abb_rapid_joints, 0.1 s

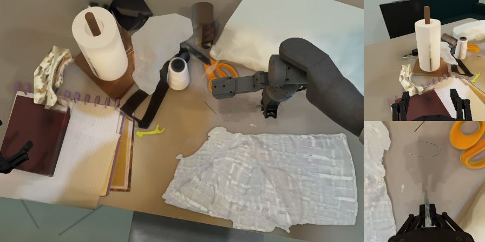R joints 78 20 -108 -70 17 38 58, 454 -90 34, 0 0 -100, 98 19 0, 8. L joints 54 21 -50 -108 -37 -3 -59, 264 429 179, 88 -39 -26, -41 -91 -2, 72. Camera 173 65 999, 21 4 -98, 17 -99 0
T_ROB_R: MoveAbsJ [78.3,19.7,-107.8,-70.0,16.6,38.1,58.4], vmax, fine, tool0;
T_ROB_R: g_MoveTo 8.1;
T_ROB_L: MoveAbsJ [54.4,21.5,-50.4,-107.8,-37.0,-2.8,-58.6], vmax, fine, tool0;
T_ROB_L: g_MoveTo 72.4;

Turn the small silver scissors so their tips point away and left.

T_ROB_R: MoveAbsJ [76.1,19.1,-104.7,-69.1,19.7,46.8,55.9], vmax, fine, tool0;
T_ROB_R: g_MoveTo 0.0;
